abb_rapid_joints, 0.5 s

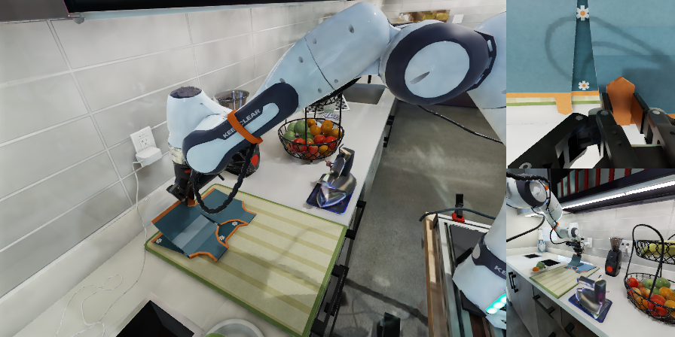R joints 8 42 4 -81 -7 138 18, 781 136 131, 25 1 -97, 7 100 2, 25. Camera 301 537 603, 43 -72 -54, -88 -47 -7
MoveAbsJ [7.5,42.5,3.7,-81.1,-7.3,138.0,18.1], vmax, fine, tool0;
g_MoveTo 24.9;

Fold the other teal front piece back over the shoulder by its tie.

MoveAbsJ [7.4,60.6,3.1,-61.1,-7.9,135.1,16.3], vmax, fine, tool0;
g_MoveTo 0.7;
